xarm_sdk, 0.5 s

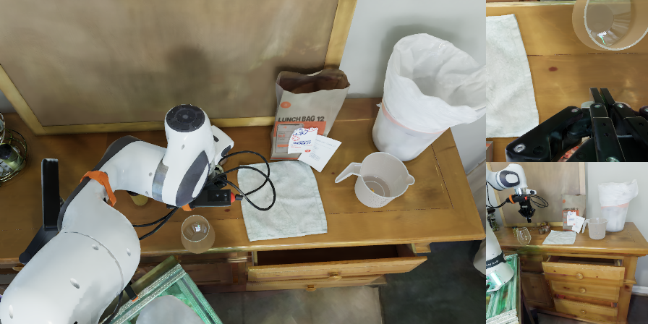R 223 305 920, 0 1 -100, -81 59 1, 5. Camera 55 -67 1871, 28 35 -89, 79 -62 0
arm.set_servo_cartesian([223.3, 304.5, 919.6, 179.6, 0.2, -126.3])
arm.set_gripper_position(45)

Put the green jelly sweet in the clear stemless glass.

arm.set_servo_cartesian([208.7, 293.6, 929.7, 180.0, 0.4, -124.0])
arm.set_gripper_position(0)
